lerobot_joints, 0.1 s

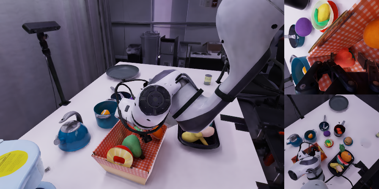R joints 29 50 -22 -102 -50 151 16, 678 21 42, 31 -55 -77, -59 52 -62, 60. Camera 505 507 494, 26 -83 -50, -95 -30 -1
{"j1.pos": 29.0, "j2.pos": 49.5, "j3.pos": -21.8, "j4.pos": -101.8, "j5.pos": -50.2, "j6.pos": 150.8, "j7.pos": 16.3, "grip.pos": 68}

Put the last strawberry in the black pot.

{"j1.pos": 28.4, "j2.pos": 49.8, "j3.pos": -21.7, "j4.pos": -101.5, "j5.pos": -50.3, "j6.pos": 152.3, "j7.pos": 16.2, "grip.pos": 68}
